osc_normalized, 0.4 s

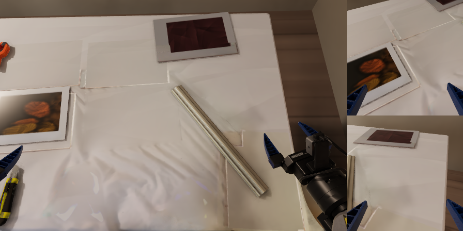R 411 -304 113, 89 29 -36, 32 -95 1, 102. L 347 413 232, 76 -31 -57, -37 -93 1, 102. Camera 150 -19 841, 40 3 -92, 0 -100 -3

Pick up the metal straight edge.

[-0.241, 0.153, -0.125, -0.117, 0.231, 0.147, -1.00, 0.000, 0.000, 0.000, 0.000, 0.000, 0.000, -1.00]
